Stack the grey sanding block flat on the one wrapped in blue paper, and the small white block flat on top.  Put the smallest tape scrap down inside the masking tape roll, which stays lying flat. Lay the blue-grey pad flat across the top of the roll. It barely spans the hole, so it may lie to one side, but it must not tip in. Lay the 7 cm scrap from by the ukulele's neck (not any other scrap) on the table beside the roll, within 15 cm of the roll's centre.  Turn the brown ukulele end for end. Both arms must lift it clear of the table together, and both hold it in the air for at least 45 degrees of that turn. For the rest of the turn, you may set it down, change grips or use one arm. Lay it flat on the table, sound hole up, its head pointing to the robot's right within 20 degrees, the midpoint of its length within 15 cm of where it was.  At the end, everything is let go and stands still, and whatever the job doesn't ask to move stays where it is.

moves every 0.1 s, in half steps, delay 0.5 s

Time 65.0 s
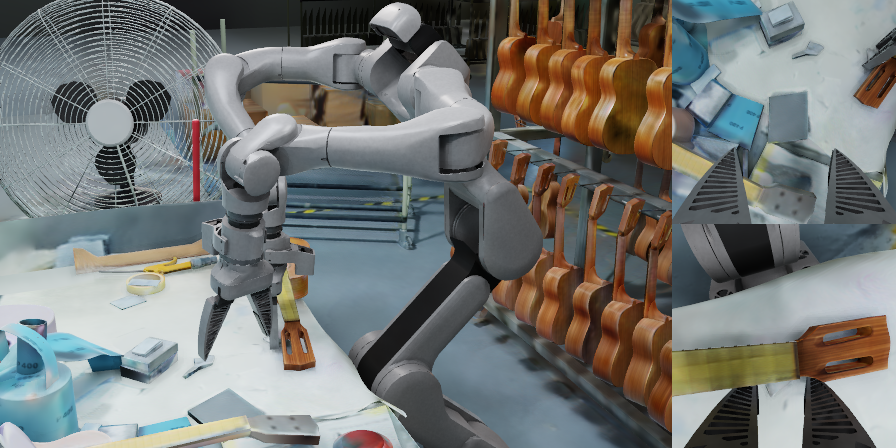C520 R465710641502600498509498400063e437587712 L457667556489598514576499564118e544563540 E500544

R502500501500498500495
R503500499500500500495
R500500500500500500495
R500500500500500500495
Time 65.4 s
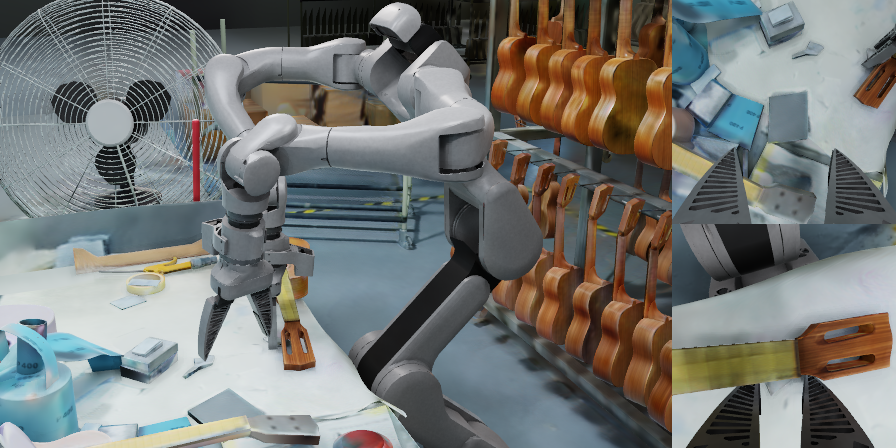C520 R464710641501600498509498400054e437588712 L457667556489598514576499564118e544563540 E500544

R500500500500500500495
R500500500500500500495
R500500500500500500495
R500500500500500500495
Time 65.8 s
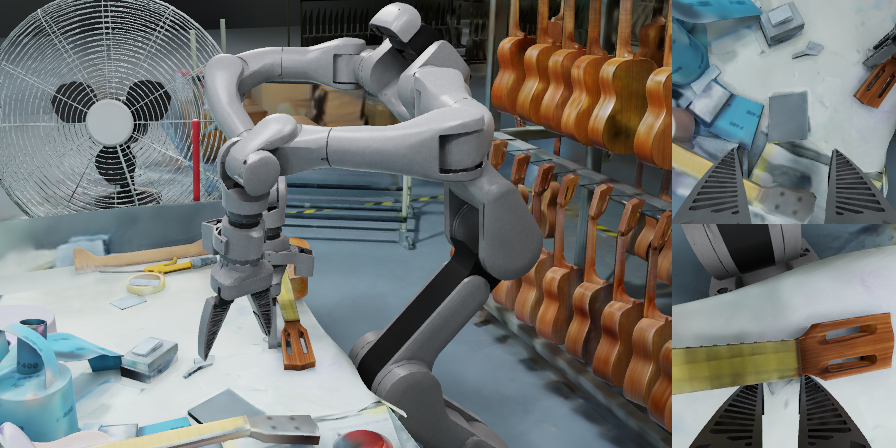C520 R464710641501600498510498400047e437588712 L457667556489598514576499564118e544563540 E500544

R496496499500500500509
R492494499
R470480500500498500500
R449468500500494500500
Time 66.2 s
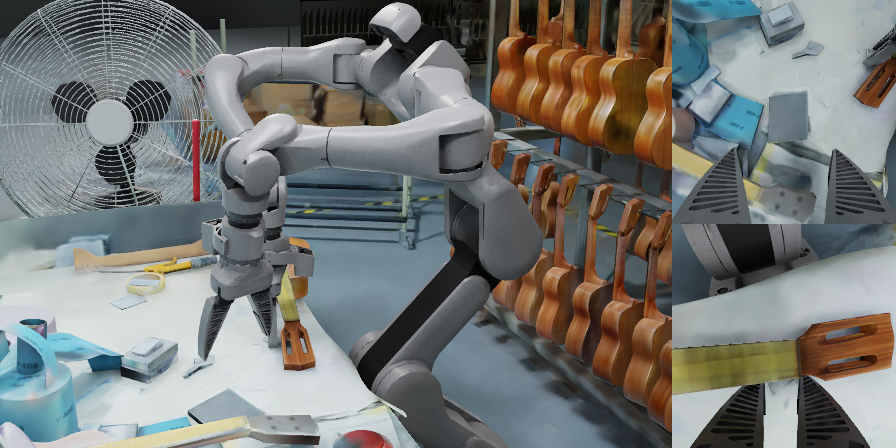C520 R464710641501600498510498400044e437588712 L457667556489598514576499564118e544563540 E500544

R437472515500486500500
R437482532500480500500
R436492545500476500500
R438494545499474502500
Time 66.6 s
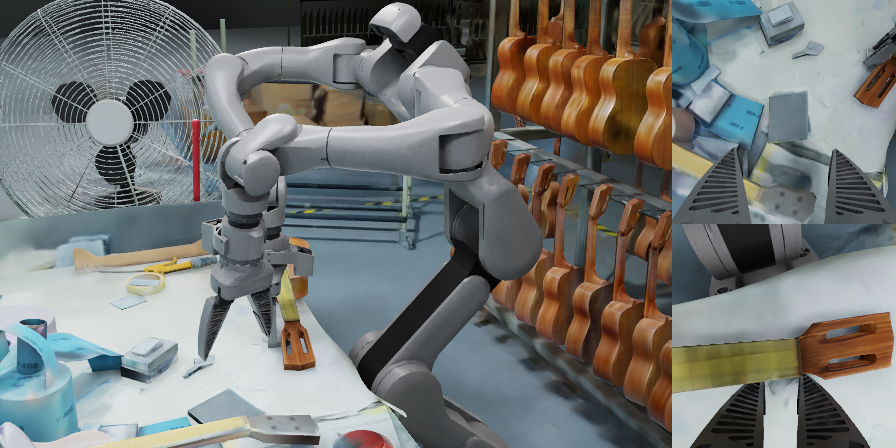C520 R462709642501600498511498401044e437586714 L457667556489598514576499564118e544563540 E500544

R441496548499474502500
R442496547500472500500
R442496547500472500500
R442496547500474500500e505494538
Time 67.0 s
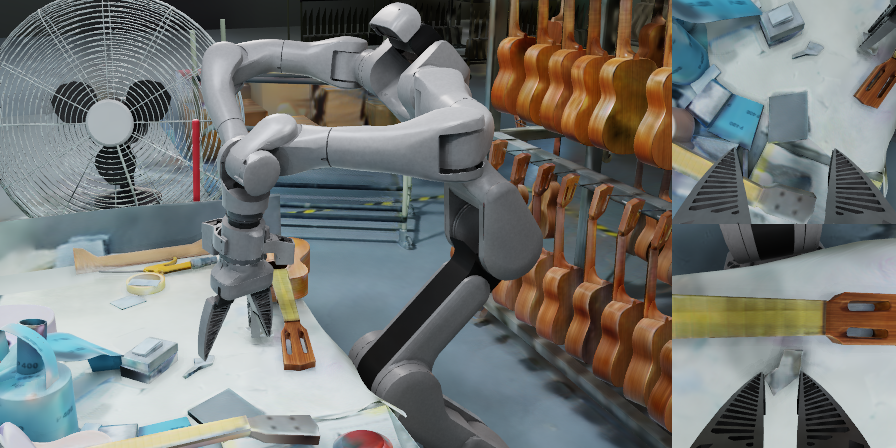C520 R451706647502600499524498403044e436580720 L457667556489598514576499564118e544563540 E500544

R443496549500474500500e505498538
R446498548498474499500
R447498551501474498500
R444498552500474500500
